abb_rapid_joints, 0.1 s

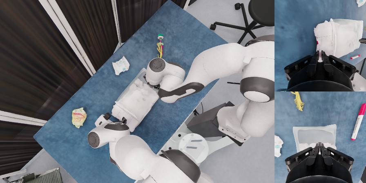R joints 8 17 11 -139 -8 156 68, 465 -84 55, 1 0 -100, -100 -3 -1, 1. L joints 5 17 -5 -142 -48 147 1, 438 195 36, -4 -43 -90, -3 -90 43, 10. Camera 303 217 1210, 17 -18 -97, -74 -67 0
T_ROB_R: MoveAbsJ [7.8,16.8,10.7,-138.9,-7.7,155.8,68.4], vmax, fine, tool0;
T_ROB_R: g_MoveTo 1.3;
T_ROB_L: MoveAbsJ [4.8,16.9,-4.7,-142.1,-48.2,146.9,0.9], vmax, fine, tool0;
T_ROB_L: g_MoveTo 9.5;

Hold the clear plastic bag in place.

T_ROB_R: MoveAbsJ [7.7,18.7,10.2,-137.8,-8.0,156.0,68.5], vmax, fine, tool0;
T_ROB_R: g_MoveTo 0.1;
T_ROB_L: MoveAbsJ [11.2,17.9,1.0,-139.6,-43.4,142.7,7.7], vmax, fine, tool0;
T_ROB_L: g_MoveTo 0.0;
